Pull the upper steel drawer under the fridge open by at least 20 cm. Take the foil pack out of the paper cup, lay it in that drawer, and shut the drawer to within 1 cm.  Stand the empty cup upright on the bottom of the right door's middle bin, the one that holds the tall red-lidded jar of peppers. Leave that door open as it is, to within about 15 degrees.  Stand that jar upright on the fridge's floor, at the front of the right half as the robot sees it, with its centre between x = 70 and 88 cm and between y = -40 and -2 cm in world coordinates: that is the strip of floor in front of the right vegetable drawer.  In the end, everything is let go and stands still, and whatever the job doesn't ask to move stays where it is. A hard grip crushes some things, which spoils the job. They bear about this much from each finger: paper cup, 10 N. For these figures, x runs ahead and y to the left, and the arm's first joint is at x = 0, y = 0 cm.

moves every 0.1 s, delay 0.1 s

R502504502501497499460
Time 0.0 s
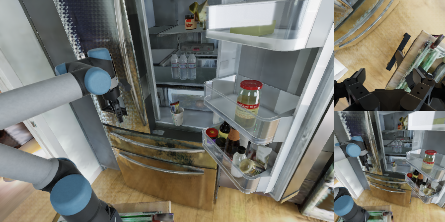C533 R432607405500600498548499412085

R505509503502493498460
R511521507505484496460
R515530509507478495474
R520541514510470494489
R523546515511466493500
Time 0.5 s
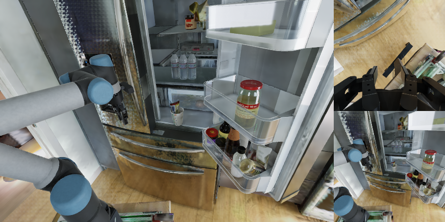C533 R437616409505600508569502427043

R525550516512463492500
R524550516512463491500
R524550516512463491500
R524551517512463492500
R524551516511463492500
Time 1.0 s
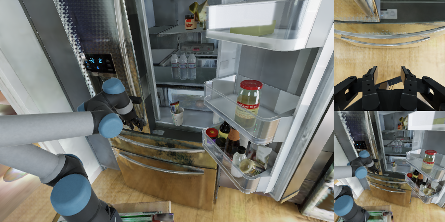C533 R449637417507595532598500478043

R523551516511463492500
R522551515512463492500
R522551516512464492500
R522551516512464492500
R522551516511464492500
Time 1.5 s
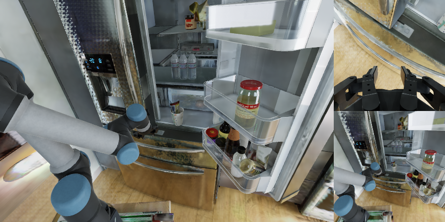C533 R460659426496586550593485534043

R522550515512463492500
R523550516512463492500
R523548515512463492500
R523548516512464492500
R520543514511467493500
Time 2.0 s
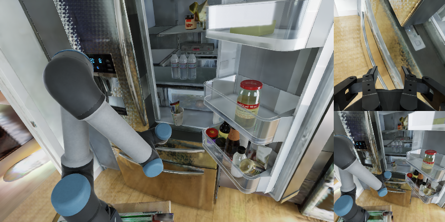C533 R470681433474578557557464574043

R518540512510471494500
R512527508506480495500
R508520505504486497500
R502509502502494499500
R500505500
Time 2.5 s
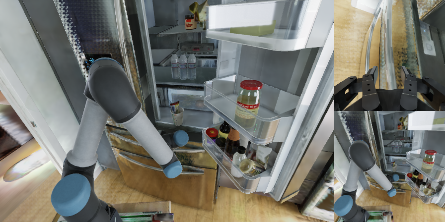C533 R476692437462574555529453583043

R498501499
R498501499
R498501499
R498501499
R498501499
R498501499
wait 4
R498504502
R497507505
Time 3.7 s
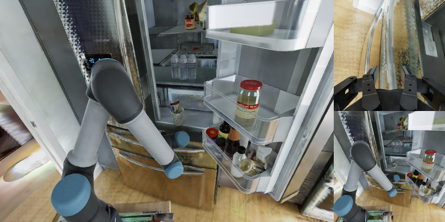C533 R475693438462574555529453583043

R493515511
R490520516
R487526520
R486527522
R488524518
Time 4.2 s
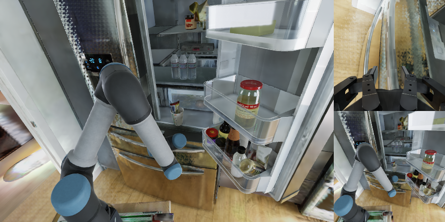C533 R471702443461574555529453583043

R490519514
R493511503
R494506497
R493502486
R492501480
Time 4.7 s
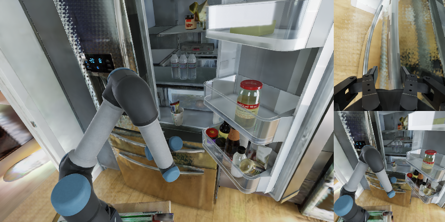C533 R467708445462574556529453583043

R488500468
R486499462
R483499454
R482499451
R482499449
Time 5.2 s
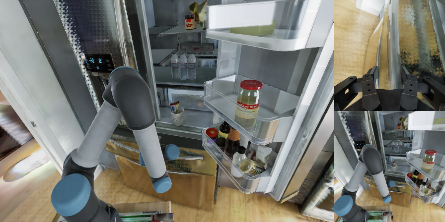C533 R460708427461574556530453583043

R482499450
R483499452
R484499454
R486499458
R487500461
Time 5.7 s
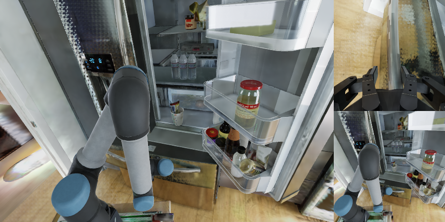C533 R453708406461573556530453583043

R488500466
R489500468
R491499473
R492499475
R494499481
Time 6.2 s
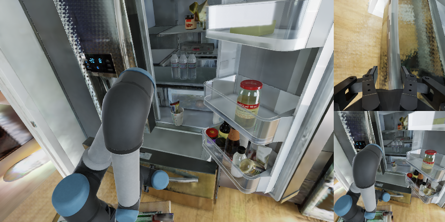C533 R448708392461573556530453583043

R496500485
R498500491
R499500493
R499500496
R500500498
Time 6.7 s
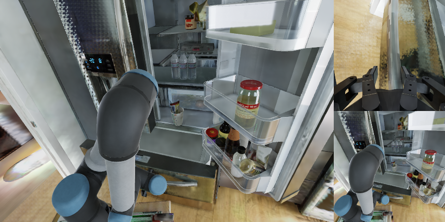C533 R447708388462574556529452583043

hold
hold
R503496496
R505492493
R511481487
R515473483
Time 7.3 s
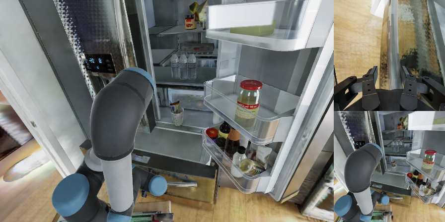C533 R447705386461573556530453583043

R523461488
R527455496500501500500
R531451517502507502540
R530452531503512504540
R527458548507520507540
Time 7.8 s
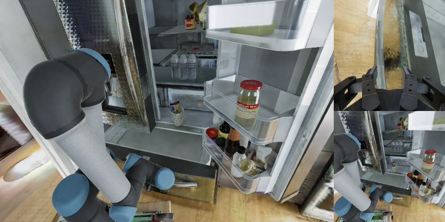C533 R458686388463571560537452580056

R525462554509525510529
R521468556511529512517
R519470553510529512505
R515475546509527510500
R513478541509524510500
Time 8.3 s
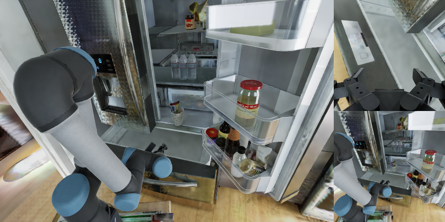C533 R467671412482556581573452549085

R509482534508519508500
R508484531507516508500
R507486527505515506500
R507488525505514507500
R506488524505514506500
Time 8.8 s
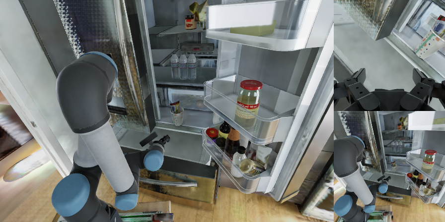C533 R471664425500546589588458522085

R507488525505514506500
R508486527506515506500
R509486528506515507500
R509485530507517508500
R510483533507518508500
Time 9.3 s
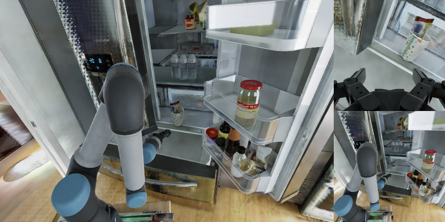C533 R475658437517540590594466497085

R512480539508522509500
R514478543509524510500
R516475548511528511500
R517472550512529512500
R515472548511528511500
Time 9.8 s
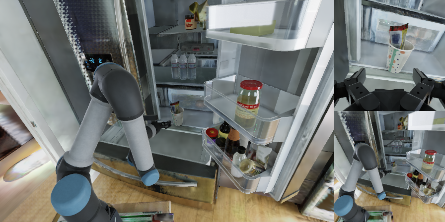C533 R482648458549532581587488453085

R513474544510525510500
R509481531507518507500
R506485522505512504500
R503491510502505502500
R501493506
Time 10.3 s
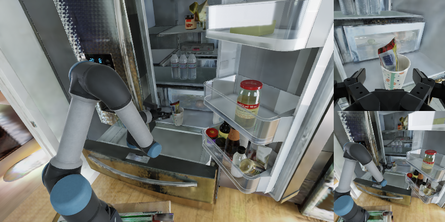C533 R485642469563532571575500434085

R500496502
R500496501
R500496501
R500497501
hold
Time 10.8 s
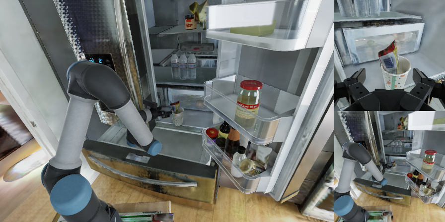C533 R485641470563532571575500434085

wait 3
R503501503
R506503506
R513507513
R519511518
R524514523
R526515525
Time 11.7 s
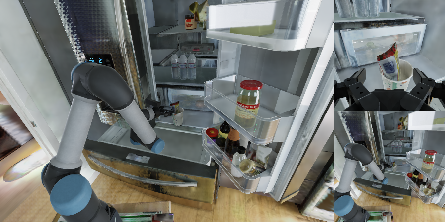C533 R491643476563531571575500434085

R524515523
R521514520
R514511513
R509508508
R504506503500500500460
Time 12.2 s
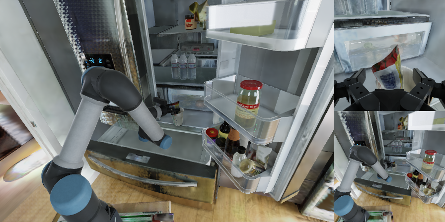C533 R498646484563531571575500434085

R503506501500500500460
R502505500500500500460
R501504499499500500460
R501504499499500500468
R501504499499500501473
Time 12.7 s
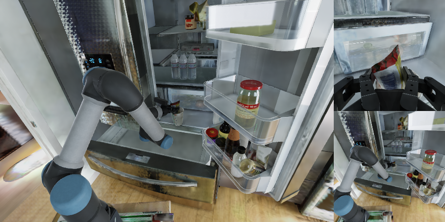C533 R499647485563530571575500434048

R500504499500500501474
R500503499499500501474
R499504500
R499504500
R499504499
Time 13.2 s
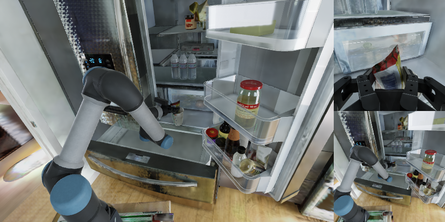C533 R499647485563531571575500434047

R499504499
R499504500
R498504500
R498504500
R498500500
R498496500
R498482500
R498469500
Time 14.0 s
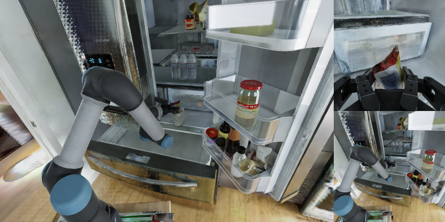C533 R499645485563531571575500434047

R498450500
R498440499
R498438499
R498443499
R499458500
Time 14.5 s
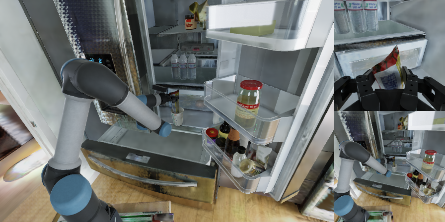C533 R499622485563532571575500434047

R499469500
R499485500
R499491500
R500496500
R500497500
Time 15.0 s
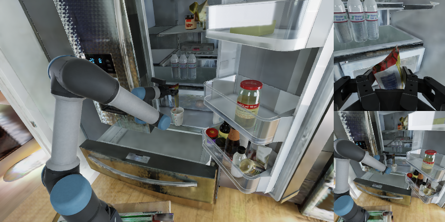C533 R499615485563532571575500434047

R499498500
hold
hold
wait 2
R500500498499497500490
R499500496497494500490
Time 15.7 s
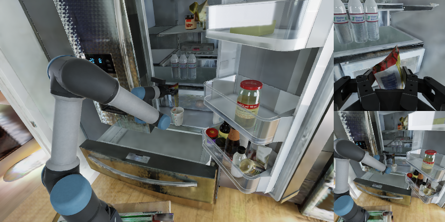C533 R499614485562532571575500434046

R498502490491486501490
R496503485487480502490
R495504480483473504490
R495504478481470504490
R495504476481469504490
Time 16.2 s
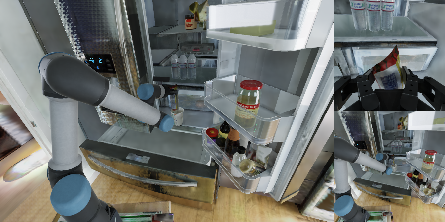C533 R497615478536549580592492463046

R495504477482470503490
R495503479483472503490
R496502480483473503490
R497502480484474503490
R497502480485475503490
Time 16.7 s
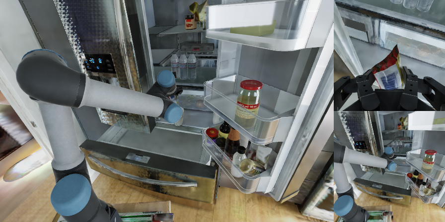C533 R495617469498571570599493509047

R497510480484475500490
R497517480482474497490
R497536481480474491490
R496549483479474487490
R495565484479474483490
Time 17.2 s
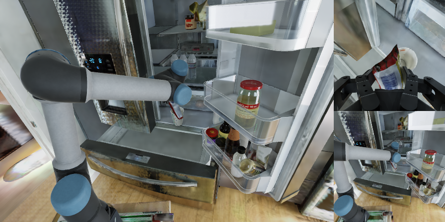C533 R493627460483589543587494548047

R496571485478474481490
R496575485478474479490
R495576485478474479490
R494576484478474479490
R495577484479475480490
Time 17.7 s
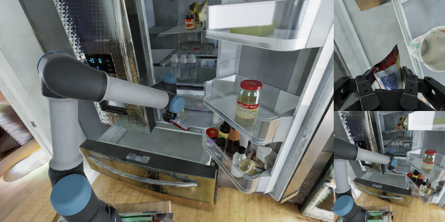C533 R492658453505600508557491581047

R496577489482478483490
R497578493484482486490
R499579501489489492490
R501579505493493495490
R502577508497497499490
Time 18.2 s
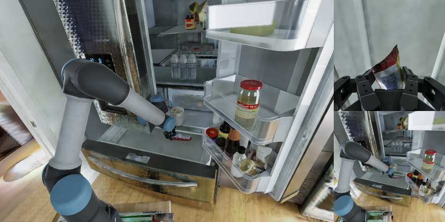C533 R492691452526596491535499594047

R501573507
R501562505
R500555503
R500540501
R499531500
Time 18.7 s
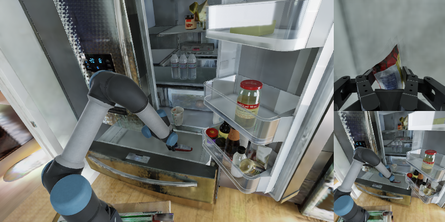C533 R493717454526596491533500594047

R499519499
R498514499
R499508499500500500530
R499506499500500500530
R499504499500500500530
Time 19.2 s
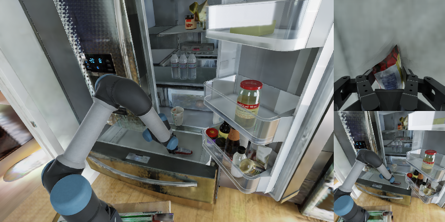C533 R493721455527596491533499594061

R498504498499500501521
R498504498499500501509
R498504498
R499502499
hold
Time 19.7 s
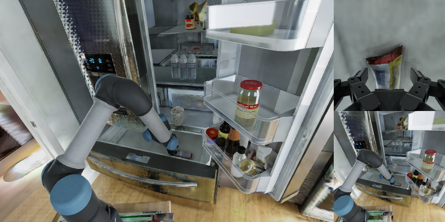C533 R493722454526596491533500594076

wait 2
R500496499
R500492499
R499476498
R499462498
R498442493
R498432490
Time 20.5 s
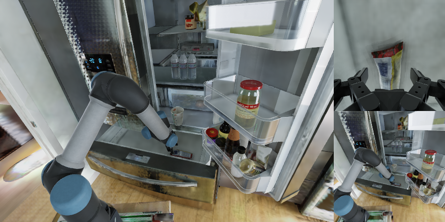C533 R492712453526596490533501594076

R495428481502504502509
R493431475503508504509
R490444464506517508508
R490453459507523510500
R489469453511531511500
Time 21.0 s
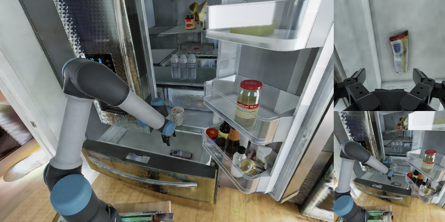C533 R488683438513599493553499585085

R487477451512534511500
R486488449514537509500
R486492450514537507500
R486496450514538505500
R486497451514538505500
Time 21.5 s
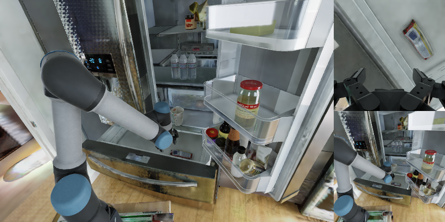C533 R482679418501600508588496547085

R487497451514538505500
R487498450514538505500
R486503448513537503500
R485508448512536502500
R487521455509530500500
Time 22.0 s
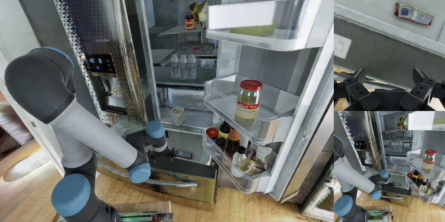C533 R476681395504596528600499490085

R490529463507525500500
R494536478504515499500
R497536489502508500500
R500528498
R500520500
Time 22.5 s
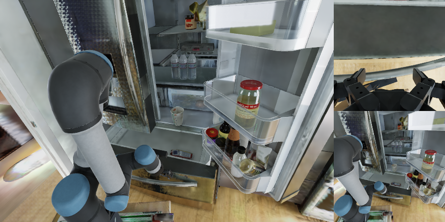C533 R473695385511594532594500467085

R501508501
R501504501
R502499500
R502499499
R502499500
R502499500
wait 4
R501500501
R502500502
R502500505
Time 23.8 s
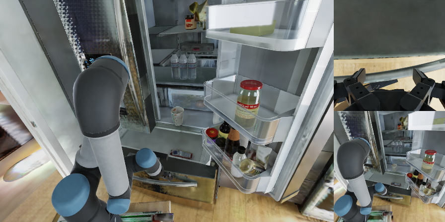C533 R473697386511594532594500467085

R502500507
R503500511
R505501513
R507501520
R508501525
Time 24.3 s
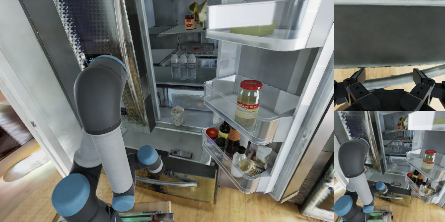C533 R475697391511594532594500467085

R511501534
R514501539
R516501546
R517501548
R517501549
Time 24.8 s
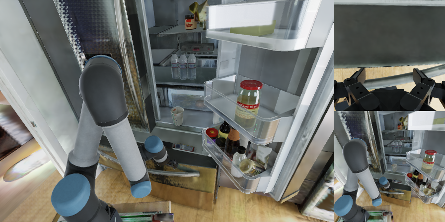C533 R482697408511594532594500467085

R517501549
R516501548
R515502546
R514502542
R513502540
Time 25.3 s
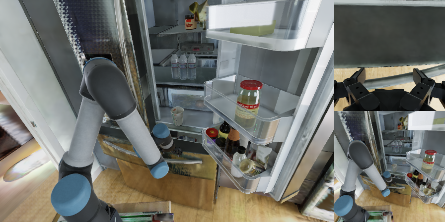C533 R489697429511594532594500467085

R512502535
R510502533
R508502527
R507502525
R506502519
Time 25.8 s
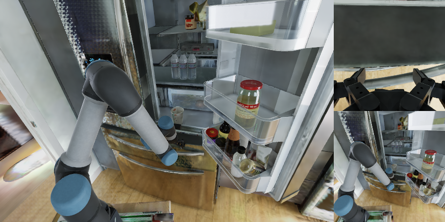C533 R494697443511594532594500467085

R505503516
R502503510
R501503507
R499502503
R499502501
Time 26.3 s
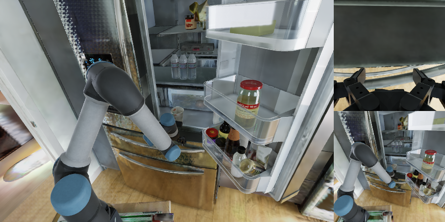C533 R495697448511594532594500467085

R499502501
R499502501
R499502501
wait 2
R499496499
R499492499
R498481498502500499500
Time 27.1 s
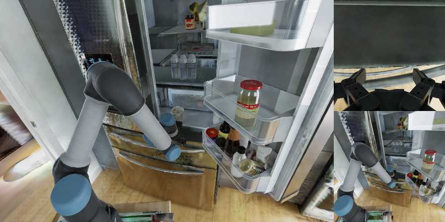C533 R495696448511594532594500467085

R497472498503500499500
R497457503509500497500
R497448508513500495500
R498440516521501492500
R499437521525501490500
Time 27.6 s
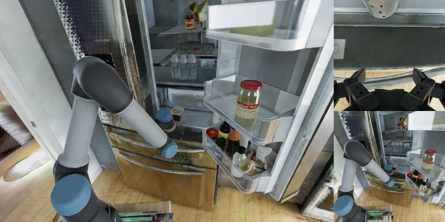C533 R494678450516587546594500467085

R500442523526500490500
R499449521523500491500
R499465514516500494500
R499476508511500496500
R500491502505500499500
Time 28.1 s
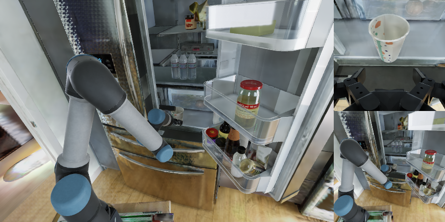C533 R494658459525566571594499467085

R500497499
R500502498
R500501498
R499501498
R499501498
hold
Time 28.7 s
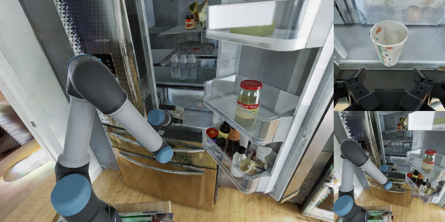C533 R494657459525564572594500467085

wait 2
R501502503
R503504507
R506509515
R508513522
R510516530
R512517533
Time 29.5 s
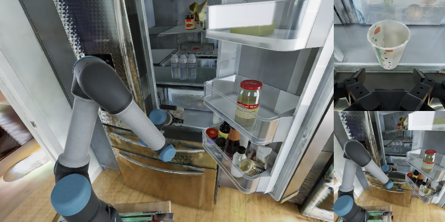C533 R496661466525564572594500467085

R512514534
R511511532
R509507527
R507505522
R504504514
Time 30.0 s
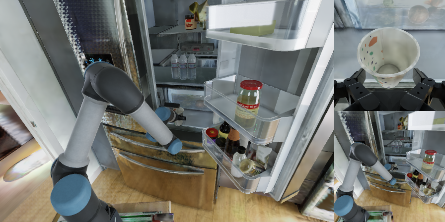C533 R501665479526564572594500467085

R502503509
R501503504500500500495
R500502503500500500495
R499502502
R499502502
